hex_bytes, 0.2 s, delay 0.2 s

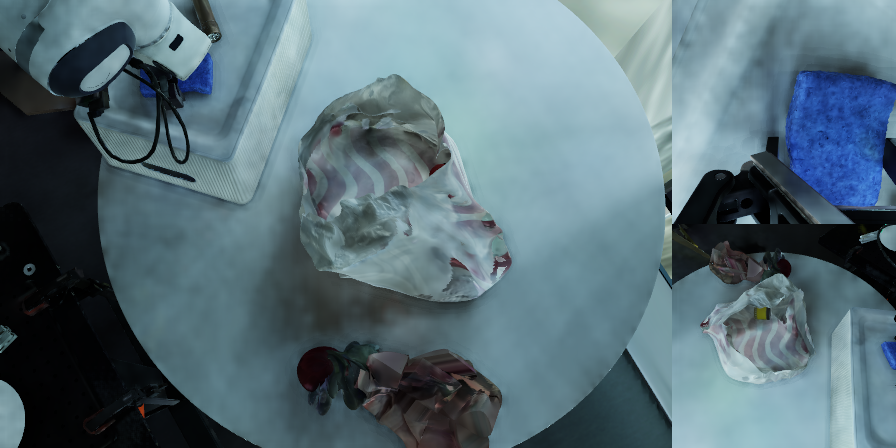R -254 846 485, -4 99 17, -20 -17 96, 73. Camera 1014, 0 96 28, 100 0 0

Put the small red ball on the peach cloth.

7F47F46E88097F87FD2EE
